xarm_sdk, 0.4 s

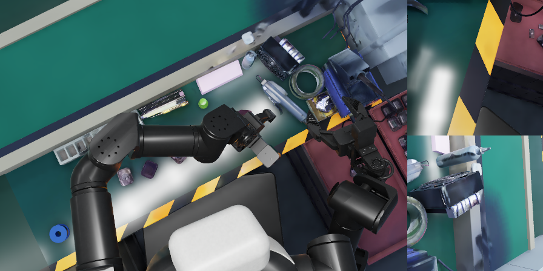R 377 -337 208, 78 22 -58, 27 -96 0, 92. L 323 -173 48, -6 -35 -93, -61 75 -25, 92. Camera 263 4 1422, 5 -1 -100, -11 -99 0
right.set_servo_cartesian([377.4, -337.3, 208.0, 179.7, -54.2, 15.7])
right.set_gripper_position(850)
left.set_servo_cartesian([322.5, -173.1, 48.5, -165.3, -15.0, -144.9])
left.set_gripper_position(850)

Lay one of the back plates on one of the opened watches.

left.set_servo_cartesian([336.4, -137.1, 44.9, -171.2, -8.2, -149.5])
